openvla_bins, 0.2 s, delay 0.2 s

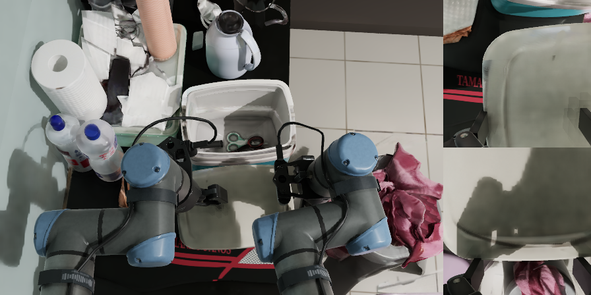R 159 118 1191, -20 35 91, -7 -94 34, 88. L -48 127 1172, 25 32 91, 96 -16 -21, 88. Camera 1382, 0 -35 -94

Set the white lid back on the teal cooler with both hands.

130 91 141 128 128 128 255 131 90 141 128 128 128 254
